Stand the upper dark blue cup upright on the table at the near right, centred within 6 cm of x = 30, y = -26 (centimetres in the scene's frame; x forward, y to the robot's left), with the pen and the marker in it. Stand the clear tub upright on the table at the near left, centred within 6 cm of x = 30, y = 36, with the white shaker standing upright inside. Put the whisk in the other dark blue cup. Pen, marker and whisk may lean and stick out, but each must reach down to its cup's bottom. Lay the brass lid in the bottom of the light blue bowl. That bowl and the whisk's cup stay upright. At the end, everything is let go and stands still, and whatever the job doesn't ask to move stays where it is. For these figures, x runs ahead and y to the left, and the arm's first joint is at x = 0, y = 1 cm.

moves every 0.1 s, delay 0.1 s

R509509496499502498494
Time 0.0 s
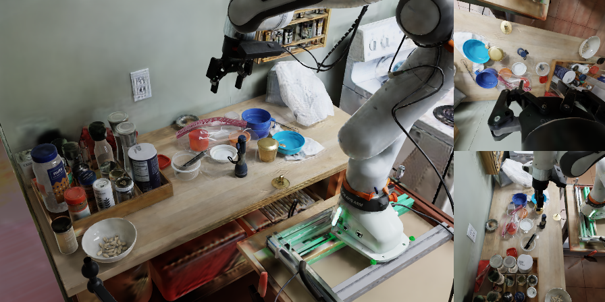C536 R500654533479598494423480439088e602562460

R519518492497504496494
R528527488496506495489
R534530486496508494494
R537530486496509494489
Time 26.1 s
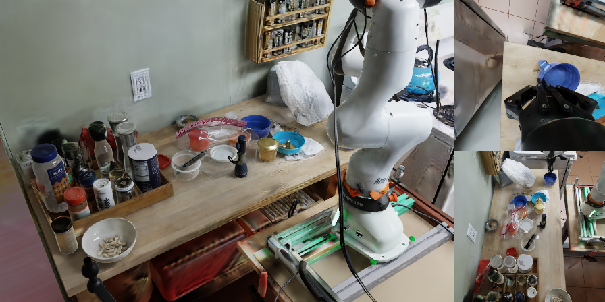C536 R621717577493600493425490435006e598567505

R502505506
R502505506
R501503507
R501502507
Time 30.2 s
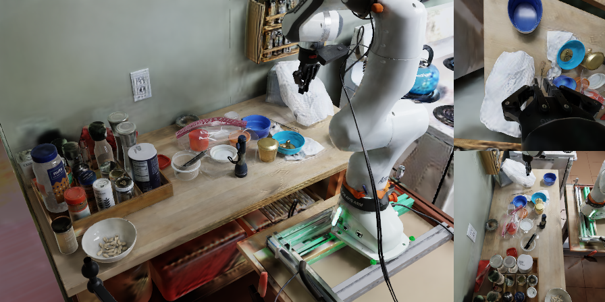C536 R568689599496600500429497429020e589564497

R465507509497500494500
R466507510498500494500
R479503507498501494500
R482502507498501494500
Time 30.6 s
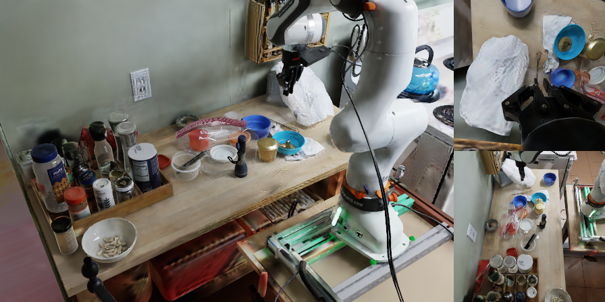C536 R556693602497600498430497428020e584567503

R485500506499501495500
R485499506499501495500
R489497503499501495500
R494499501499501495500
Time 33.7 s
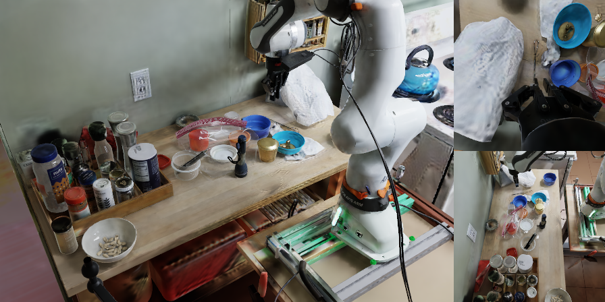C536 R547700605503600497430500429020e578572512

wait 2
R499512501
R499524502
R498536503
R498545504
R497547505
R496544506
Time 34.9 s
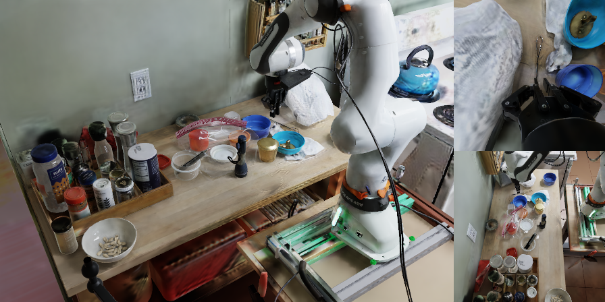C536 R548719604504600497430500429020e575578520

R494518506
R494516507
R494515507
R494513507
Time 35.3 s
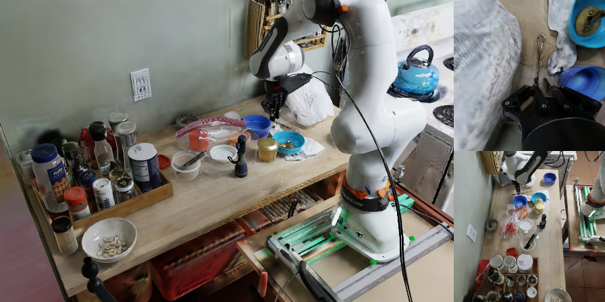C536 R549723604504600497430501428020e574580521

R493512507
R493510507
R493509507
R493508507
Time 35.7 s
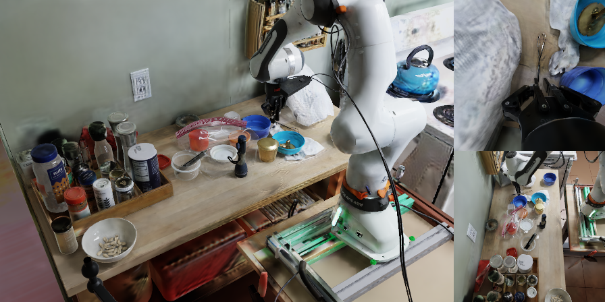C536 R549725604504600497430501428020e573581522

R493508507
R493508507
R493508507
R493507507
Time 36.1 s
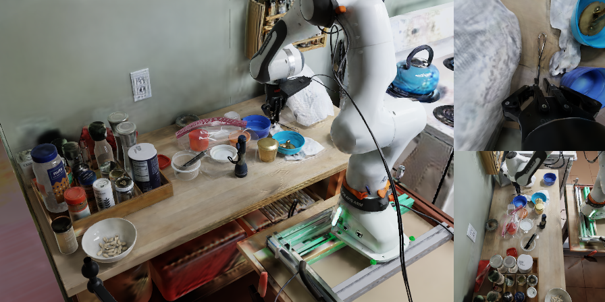C536 R549725604505600497430501428020e573581523

R493506507
R492505508
R492505508
R493505507
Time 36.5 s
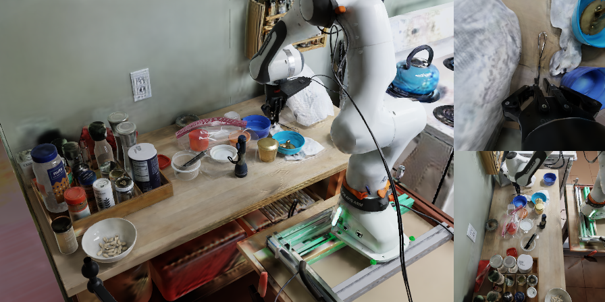C536 R548726604504600497430501428020e573582523

R495504505
R498503503
R500502501
R501502500
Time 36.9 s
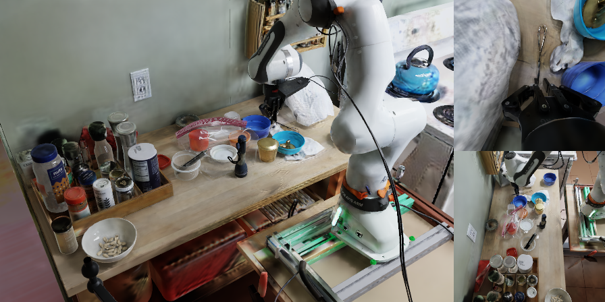C536 R546726606503600498429500429020e572583524

R502502499
R502502499
R502502499
R502502499
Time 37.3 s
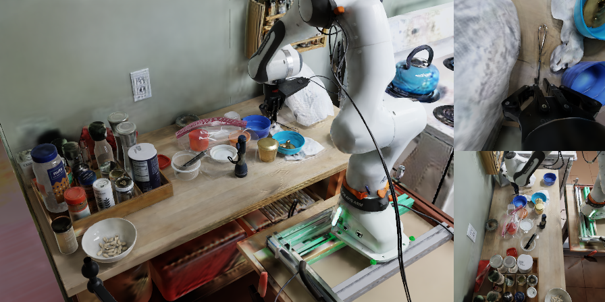C536 R546726606502600497430500429020e573583524

R502502499
R502502499
R502502499
R502502499
R502502499500501500479
R502502499500501500479
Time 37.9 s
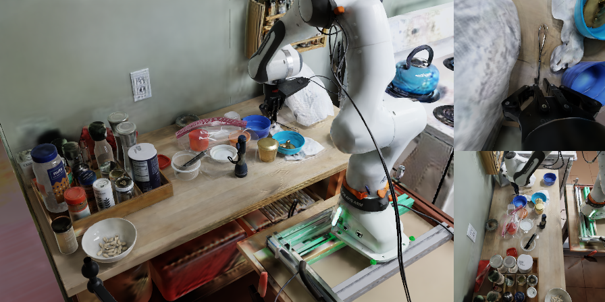C536 R546726606502600497430500429018e573583524

R502502499500501500482
R501499498500501499493
R501499497
R501499497
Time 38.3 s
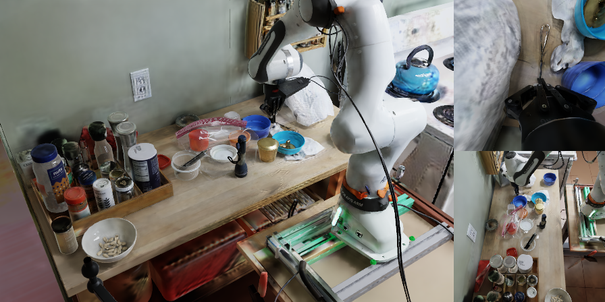C536 R547726606502600497430500429005e573582524

R501499497
R501499497
R501499497
R501499497
R501499497
R501484497
R501470497
R493450495502500503496
R485432494504500507496
R473428490506500513496
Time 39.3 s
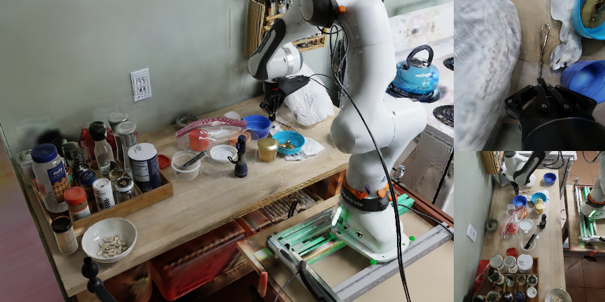C536 R546721607501600499429500429005e574580521

R464433483508500518496
R461443479509499521496
R462451479511498523496
R464455481512498522496
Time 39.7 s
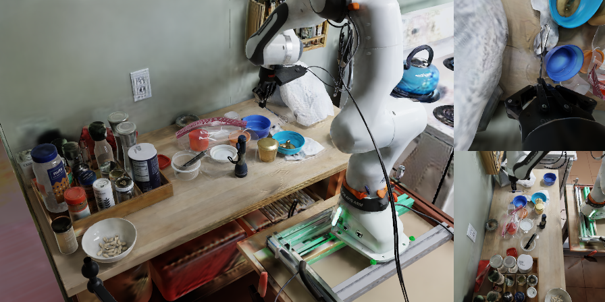C536 R532706604481598507429491431005e577573512

R465456483513498522496
R465455484513498521496
R464454485514498521496
R477463489511498514496
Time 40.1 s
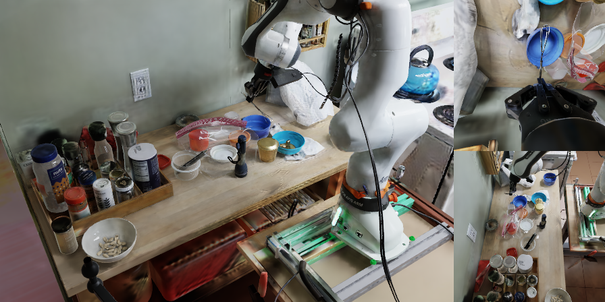C536 R520697601459590517431482430005e579569506

R490472493508497508496
R500480496505498503496
R503484499504498501496
R502485499504498501496
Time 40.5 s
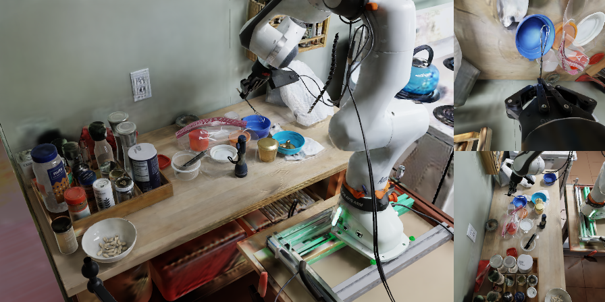C536 R517694599454587520433480429005e580568503

R501485498504498501496
R500486498503498501496
R501490498
R501494498
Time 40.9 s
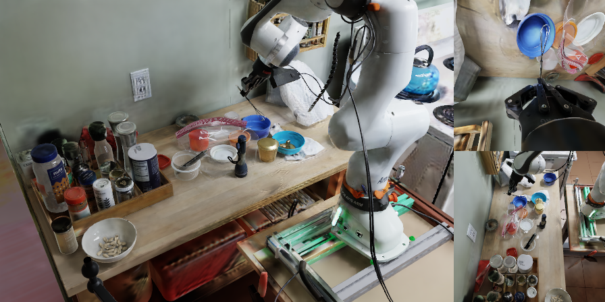C536 R517691599453586522434482427005e581567501

R500499498
hold
R499502500
R499502501
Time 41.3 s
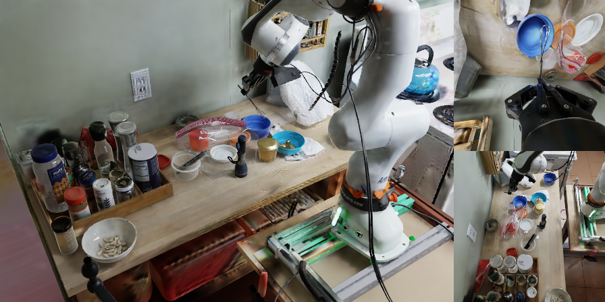C536 R517690598453585522434483427005e581566500

R499501502
R499501501
R498501501
R498501501
R498501501
R498501501
R499501502
R499501502
R499501502
R499512503
R499522503
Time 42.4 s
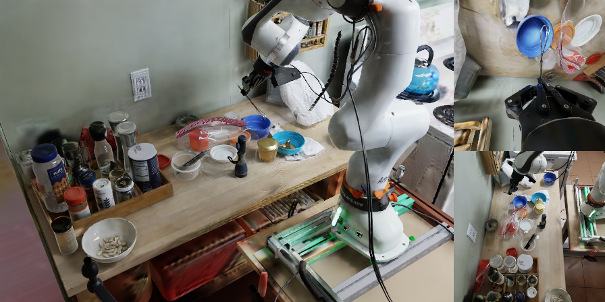C536 R517691598453586521434482427005e581567501

R499531504
R499534505
R498529506
R498524507
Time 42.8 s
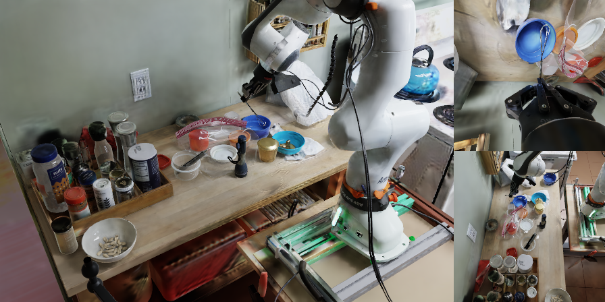C536 R517699597452585519435480427005e580569505

R498519507503501499496
R499515507503501499496
R500513506503501499496
R501512506503501499496
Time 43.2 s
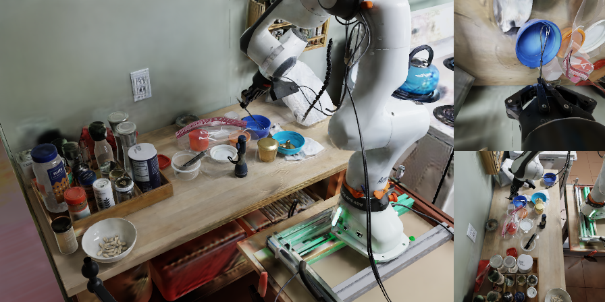C536 R517704598452585519435480427005e578571510

R501511506502501498496
R501508506502501498496
R501507505502501498496
R501506505503501498496
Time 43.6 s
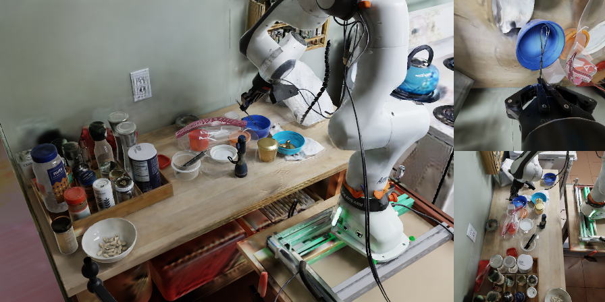C536 R517707598452585519435480427005e578572512

R501506504503501498496
R501505504502501499496
R501504504
R502503505
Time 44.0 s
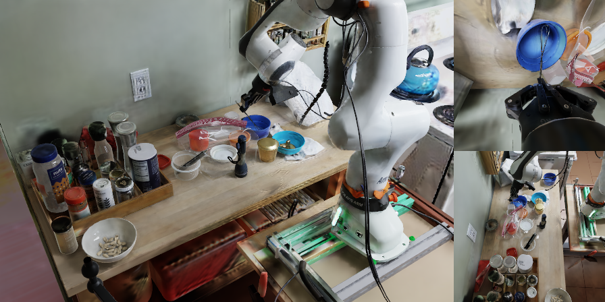C536 R517708598452585520435480427005e578573513

R502502504502501499496
R501501504502501498496
R501501503
hold
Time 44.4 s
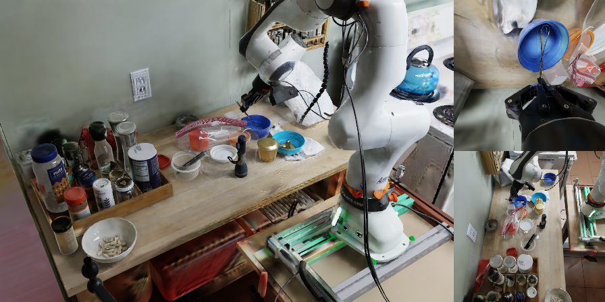C536 R517708599452585521434481427005e578573513

hold
hold
R500499500500500500514
R500498500500500500514
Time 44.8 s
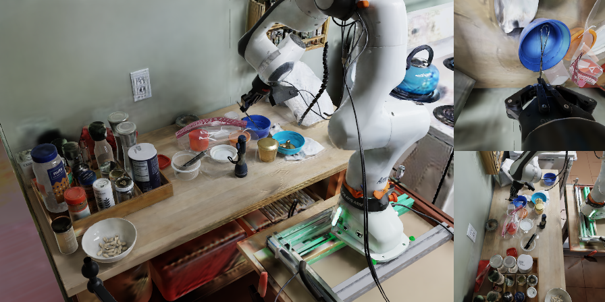C536 R517709599453586522434482427005e578573513

R498482496500499499513
R496467493
R490464480500496496500
R485466465500494493500
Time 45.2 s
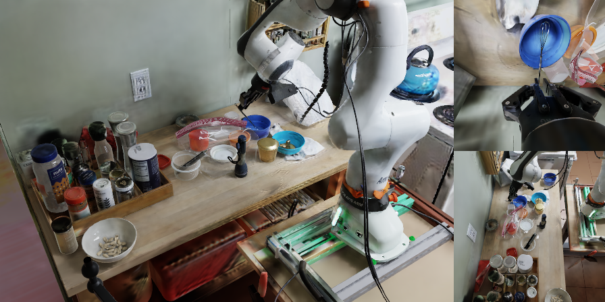C536 R515704601454586523435484426019e577572511

R484475450499492491504
R485483443498492490505
R488487442498492489506
R491488445499492489500
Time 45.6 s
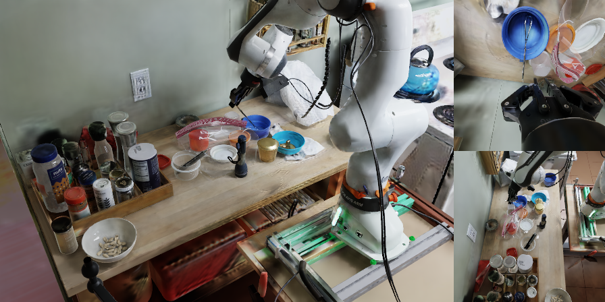C536 R506699589459589519441490420023e576569503

R493488447499492489500
R493488447499493489500
R494488448498493489500
R494489447498492488500
